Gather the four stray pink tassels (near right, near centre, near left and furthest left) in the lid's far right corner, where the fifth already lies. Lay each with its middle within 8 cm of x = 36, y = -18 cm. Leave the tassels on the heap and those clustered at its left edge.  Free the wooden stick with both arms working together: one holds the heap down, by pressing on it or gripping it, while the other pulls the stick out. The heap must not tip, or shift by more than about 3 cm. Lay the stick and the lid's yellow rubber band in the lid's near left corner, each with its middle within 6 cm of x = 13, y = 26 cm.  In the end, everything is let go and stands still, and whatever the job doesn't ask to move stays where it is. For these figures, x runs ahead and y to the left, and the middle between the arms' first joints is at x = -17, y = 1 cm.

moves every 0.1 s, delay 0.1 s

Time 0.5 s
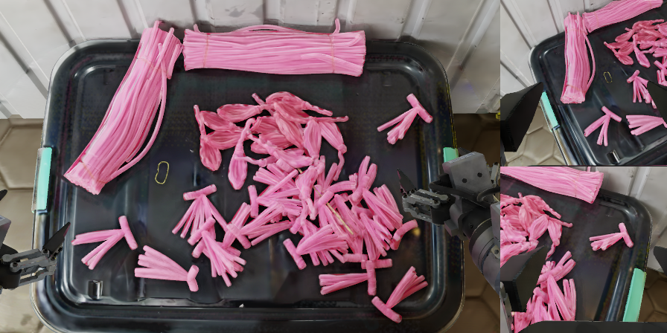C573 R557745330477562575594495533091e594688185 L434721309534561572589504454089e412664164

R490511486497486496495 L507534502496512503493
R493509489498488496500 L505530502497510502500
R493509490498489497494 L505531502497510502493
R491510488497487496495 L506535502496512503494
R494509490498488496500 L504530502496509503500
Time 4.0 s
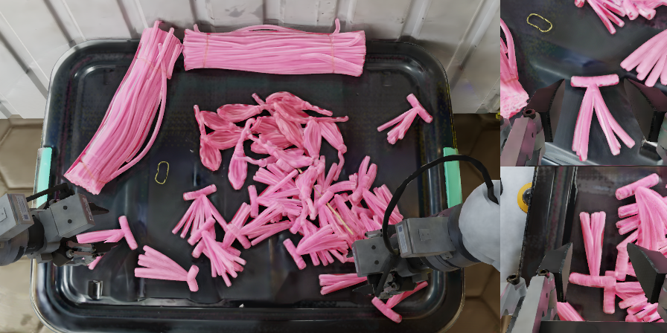C573 R532773291453588496487497599050e623681229 L448776312557578524538501408054e391677211

hold
R502511499500499500480 L498511499500497500500
R506523497500498500480 L497522498500494500500
R506529497499499500486 L497528495499496500500
R505529498 L498528496
R502521499 L498519500
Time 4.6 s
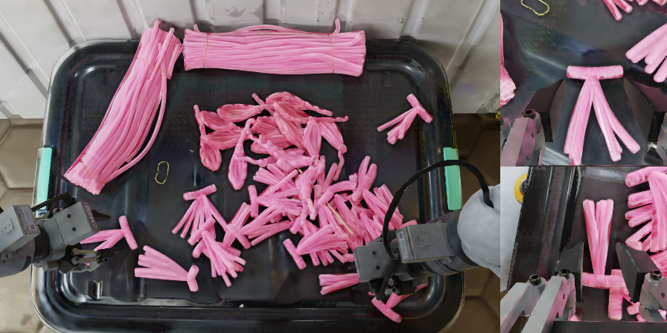C573 R533781290453588495485497599031e621682230 L447784312556578527543501410054e394680210

R502513499 L498511500
R501506501500500499470 L498504501500499500460
R500503501500500499470 L499502500500499500460
R500501501500501500482 L500500499500500500460
R501501500500501500490 L500500499499500500476
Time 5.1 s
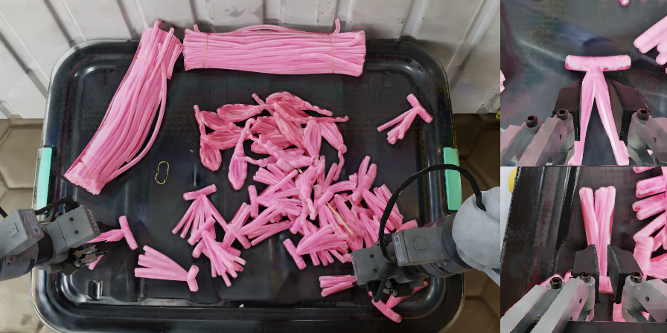C573 R534786290454588495485497599011e619684230 L447788312556578528543501410022e396683211

R501501500500501500490 L500500500499500500480
R501500500500500500490 L499500500500500500480
L500500500500500500480
R501485500 L500485499
R501470500 L499469500
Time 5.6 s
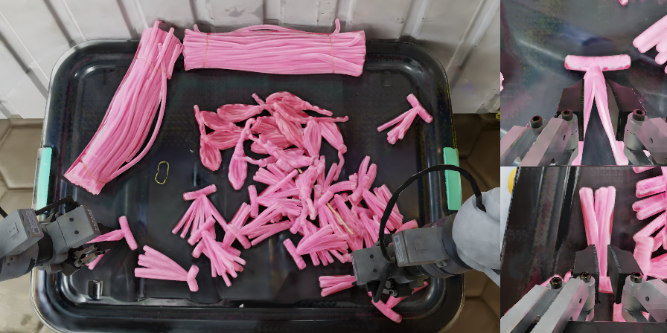C573 R534785290454588495485498599011e620683230 L447787311556578527544500410020e395682211

R499462501 L500461502
R497463500 L503463502
R497478500 L503478501
R498492501 L502492501
hold
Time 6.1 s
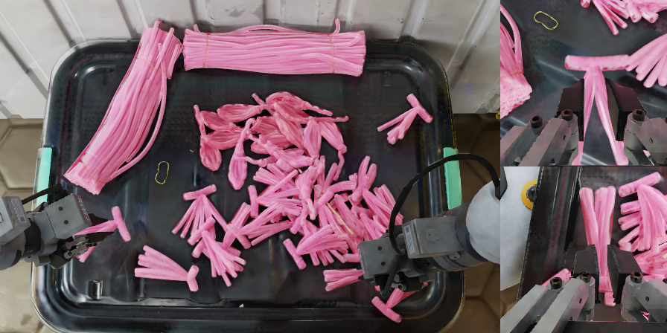C573 R534771290454588495485497599011e624679230 L446774312556578528544501410020e391676208

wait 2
R502493513
R504487526
R502490524
R502494524500505500490
R503496529500509500490
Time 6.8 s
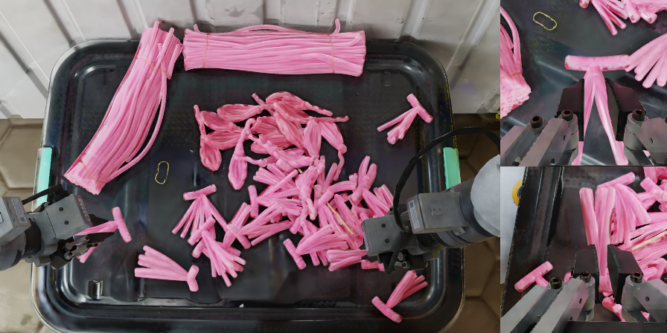C573 R535768298454589496486498599011e623680234 L447774312556578527543500410020e391676208

R505495537501510500490
R506497536500511500490
R506499537500513500490
R505500537500513500490
R505500536500512500490
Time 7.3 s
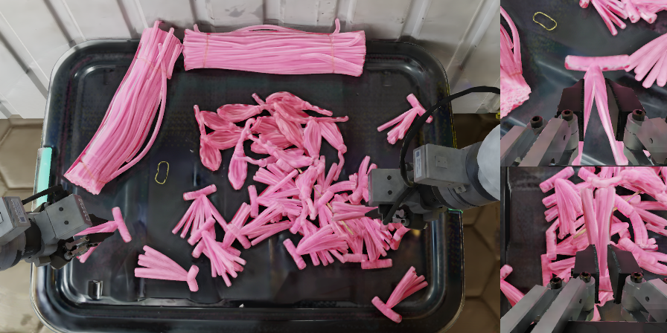C573 R537766315454589505506498600011e619683238 L447774312556578527543500410020e391676208

R505500538501513500490
R506500536501513500490
R505500535500512501490
R506500537500513501490
R506500537500513500490
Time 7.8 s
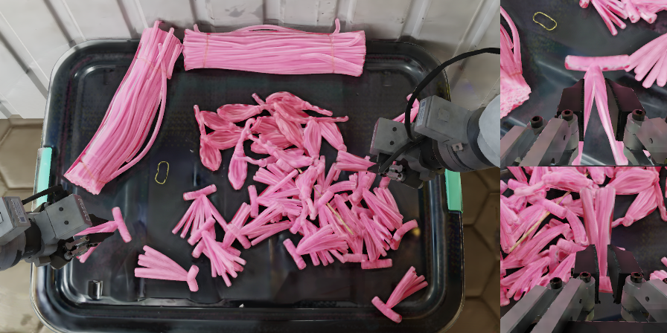C573 R539766334456588515528498596011e613687244 L447774312556578527543500410020e391676208

R505500536500513500490
R505500537500513500490e478510513
R506500535500512500490e478510513
R505504535500514500490
R507509536500516500490
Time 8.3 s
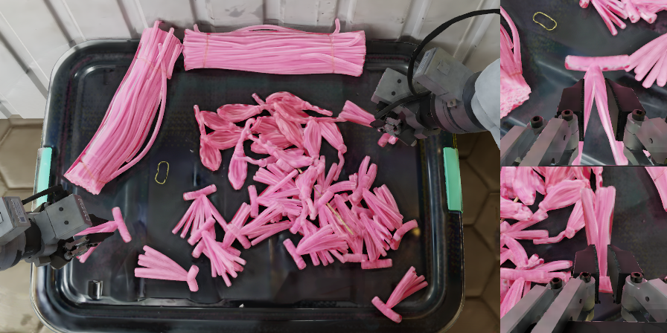C573 R542767353461589525549498587011e604691250 L447774312556578527543500410020e391676208

R503509524500511500490
R503518517500506500490
R503528516
R503522509
R502523503e485505504
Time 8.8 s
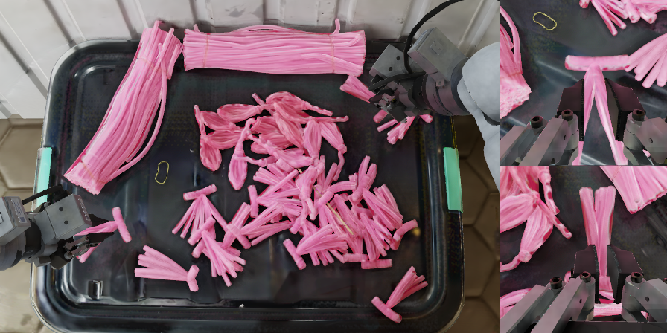C573 R543775364464588530561498579011e595693255 L447774312556578527543500410020e391676208

R500528502e482506504
R497526499
R502519499
R501507502500501500516
R500502501500500500516
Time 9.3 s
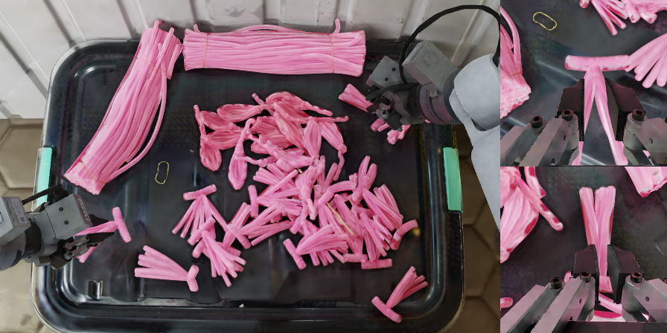C573 R544785365464589530561498579012e590695257 L447774312556578527543500410020e391676208

R499500501500500500513
hold
hold
hold
hold
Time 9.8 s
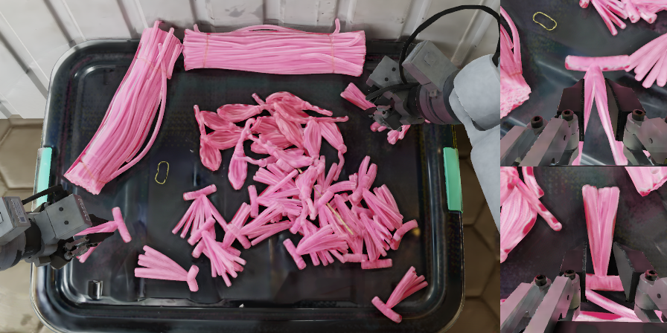C573 R544785365464589530561498579026e590695257 L447774312556578527543500410020e391676208

R500485500
R500470500
R501474502
R500475496502498500500
R500471487
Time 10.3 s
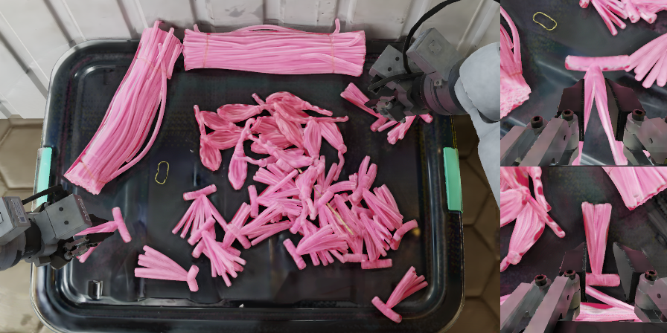C573 R543776365464588530561498579026e593694256 L447774312556578527543500410020e391676208

R501473490500498500500
R499481486501491500500 L513494504
R500488478501484500500e514496493 L527488507
R501493482500488500500e507499494 L525488507
R501497484500491500500 L525492508
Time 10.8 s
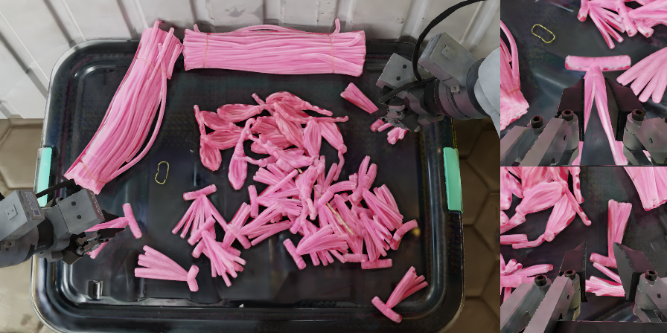C573 R544767356460589525549498587026e600692252 L452771313556579527544500410020e392678209

R501498479500489500500 L529496511501499500490
R503501474500488500500 L538494513
R501500484500492500500 L524496508
R501500483500492500506 L523497510501499499490
R500499478500489500506 L529499512
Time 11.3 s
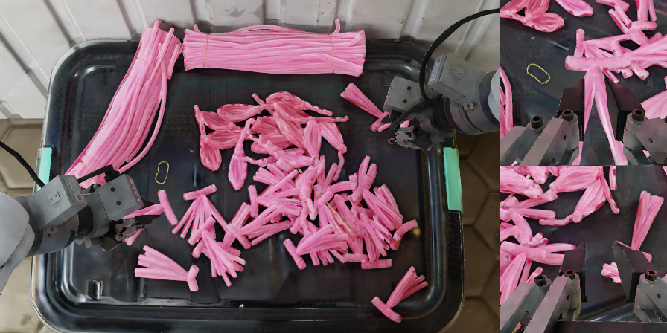C573 R545767347457588518533498594027e605691249 L465769318556578528545501410020e397683213

R502500473500487500505 L538498513500499499490
R500500483500492500500 L523498509
R500500483500492500500 L523498509501499500490
R499500478500488500500 L528500512
R502501473500487500500e519487497 L538497513501499499490
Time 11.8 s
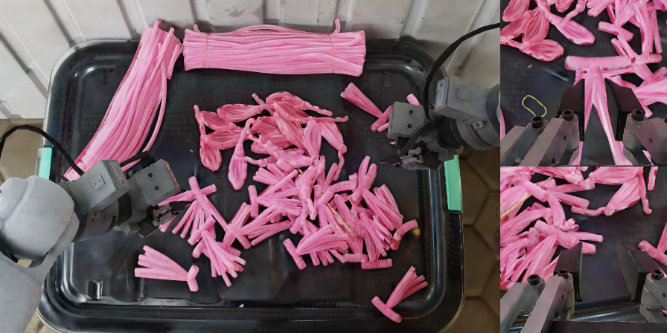C573 R545766336454588510516497599032e609689246 L478769323555578529547500412019e403690217

R501500483500492500500e517488500 L522499509
R502500484500492499500 L522500508500499499490
R499498479500489500500 L528501512
R501500474500487500500 L537499513500498499490
R501501483500492500500e513489500 L521500508
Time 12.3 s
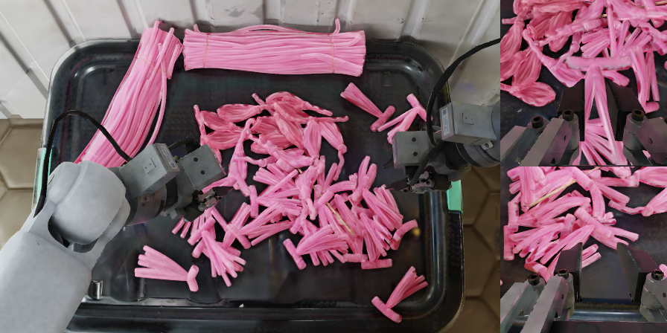C573 R546766325453588501497497600032e616684245 L493768329555578531549500413019e412696223

R500500482500492500506e514487502 L522500507
R502499478500489500506 L527501511501499500490
R500499474500487500500 L538499512501499499490e532514509
R500500483500492500500 L521502507e523510504
R500500482500492500500e510489502 L523500506500499499490
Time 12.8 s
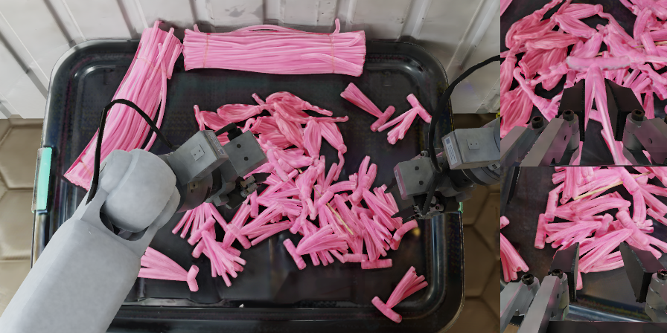C573 R547766315454588493480497598038e621679245 L507768334555577532550501414019e423702228

R502500477500488500500e513486503 L526501510500498501490
R502500474500486499500 L538499510500498500490
R500500483499492500500 L523500507
R500499484500492500500 L522502505
R502499479500490500500e510487503 L527502509
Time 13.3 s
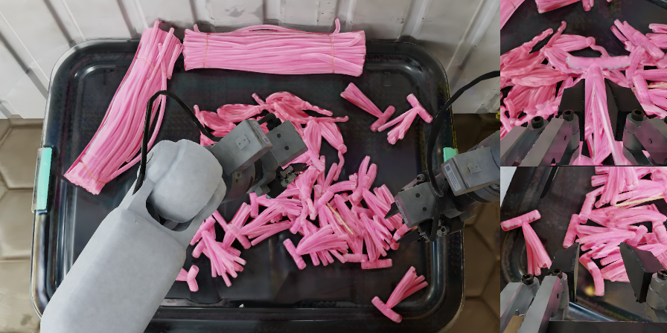C573 R548767305456588485463497593038e625676245 L519768338554577534553501415019e433705232

R501500474500488500500e512485504 L538499509500499499490
R501500484500492500500 L522501506
R500500486500492500506 L522502504
R501500483500490500506 L528502507500499500490
R501500479500489500500 L539500507500499499490
